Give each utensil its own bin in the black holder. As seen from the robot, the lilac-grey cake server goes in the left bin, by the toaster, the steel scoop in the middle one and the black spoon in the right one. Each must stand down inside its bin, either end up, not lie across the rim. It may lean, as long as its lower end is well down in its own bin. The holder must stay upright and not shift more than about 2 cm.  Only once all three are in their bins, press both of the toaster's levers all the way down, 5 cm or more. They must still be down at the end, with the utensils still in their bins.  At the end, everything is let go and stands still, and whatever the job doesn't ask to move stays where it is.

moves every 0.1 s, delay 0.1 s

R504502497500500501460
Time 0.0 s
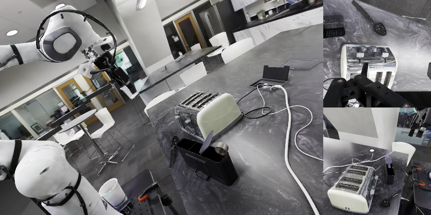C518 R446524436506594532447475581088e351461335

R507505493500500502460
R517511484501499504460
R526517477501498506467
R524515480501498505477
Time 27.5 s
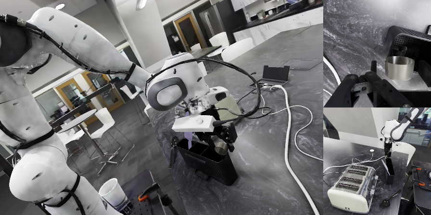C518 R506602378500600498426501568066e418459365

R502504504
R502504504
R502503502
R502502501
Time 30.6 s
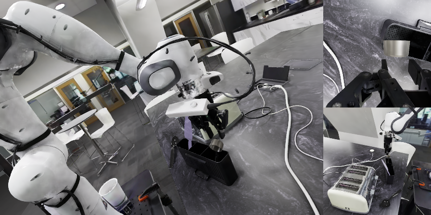C518 R506586381500600501425499566035e409455360

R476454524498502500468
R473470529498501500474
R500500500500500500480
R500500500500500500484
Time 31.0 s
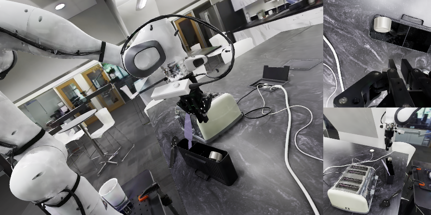C518 R502573388501600502424499565011e400452357

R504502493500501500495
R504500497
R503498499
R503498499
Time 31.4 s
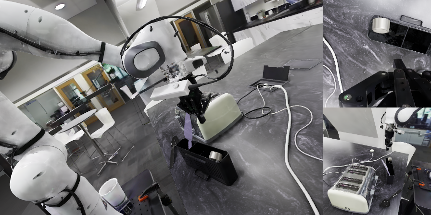C518 R502574388500600502425499566001e399452356

R503498499
R503498499
R503498499
R503499499
R502499500
R502499500
hold
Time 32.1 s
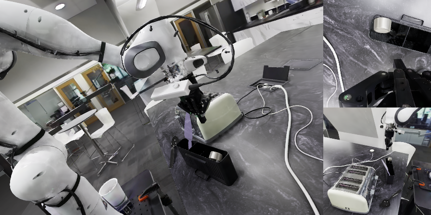C518 R502574387501600502425499566001e399452356

hold
hold
hold
hold
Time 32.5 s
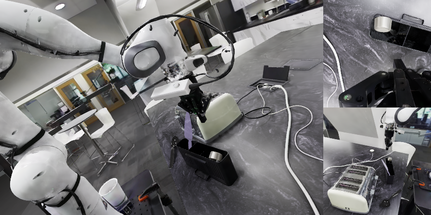C518 R502573387501600502425499566001e399452356

hold
hold
R499504499498501499540
R498507498497502498540
R495515494493506495540
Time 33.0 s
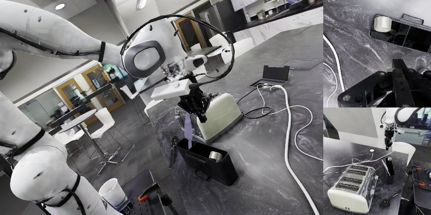C518 R502573387501600502425499566008e400452356

R492523490489509492540
R488530488486512490538
R486532490486512490529
R487529491488512490520
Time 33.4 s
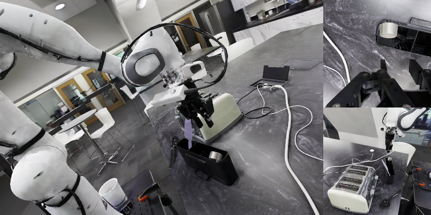C518 R502579384507599492430511571045e400452357

R491520493492509492511
R493516493493507493500
R495513492494507494500
R495512492494506494500
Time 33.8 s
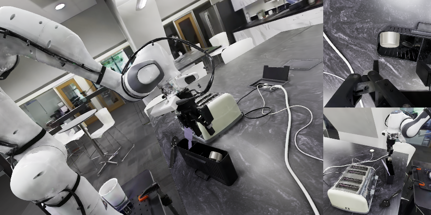C518 R499585383513598482437522574061e401453358

R495512494495506494500
R495512495495505494500
R496509496496504496500
R496509496496504496500
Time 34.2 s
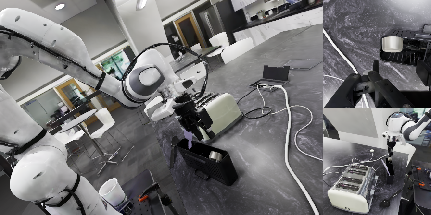C518 R498588381516596476441529576061e402453359

R496509496496504496500
R496509495497504496500
R496507496498503497500
R497505497499502497500
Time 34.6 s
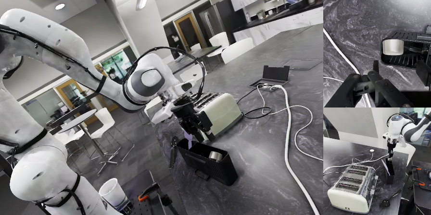C518 R498590381517595473444532576061e403453360

R498503498
R497502498
R497502499
R497502499
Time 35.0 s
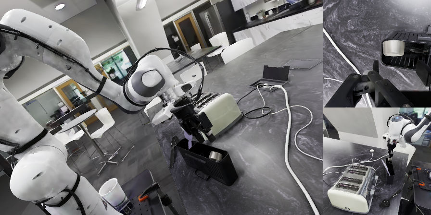C518 R498590380518594472445533577061e404453360

R497502499
R498501499
hold
hold
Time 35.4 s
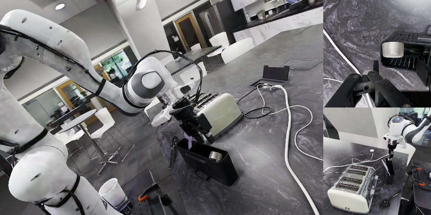C518 R497591380519594472446534577061e404453360

hold
hold
hold
hold
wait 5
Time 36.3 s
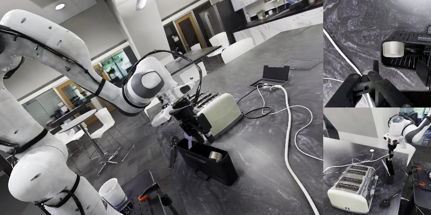C518 R497591380519594472446534577061e404453360

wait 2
R499503499
R499506498
R501514496
R503521494499500500500
R505527492
R506529492
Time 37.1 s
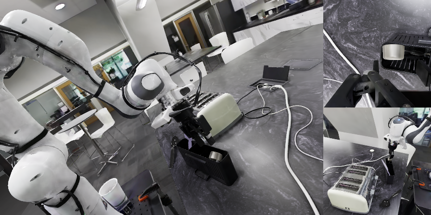C518 R496593379520594471446535576061e404454360

R507529493
R507523495499501500500
R508519497
R509516498
